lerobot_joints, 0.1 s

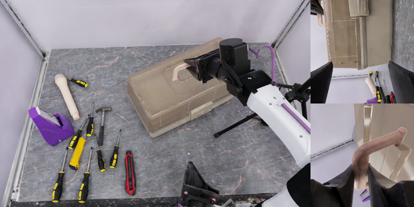R joints 19 100 88 -21 -4 87, 473 -86 253, 76 35 -55, -50 -23 -83, 20. L joints -94 115 51 45 -76 68, 146 -72 124, 95 -29 -9, -10 -2 -99, 82. Camera 28 37 842, 45 0 -89, -3 -100 -1
{"right_j1.pos": 18.6, "right_j2.pos": 100.0, "right_j3.pos": 88.1, "right_j4.pos": -21.4, "right_j5.pos": -3.9, "right_j6.pos": 86.6, "right_grip.pos": 22, "left_j1.pos": -94.5, "left_j2.pos": 115.3, "left_j3.pos": 50.9, "left_j4.pos": 44.7, "left_j5.pos": -76.2, "left_j6.pos": 68.3, "left_grip.pos": 92}

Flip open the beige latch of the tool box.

{"right_j1.pos": 19.0, "right_j2.pos": 99.4, "right_j3.pos": 95.2, "right_j4.pos": -27.8, "right_j5.pos": -4.0, "right_j6.pos": 86.9, "right_grip.pos": 0, "left_j1.pos": -94.5, "left_j2.pos": 115.3, "left_j3.pos": 50.9, "left_j4.pos": 44.7, "left_j5.pos": -76.2, "left_j6.pos": 68.3, "left_grip.pos": 93}
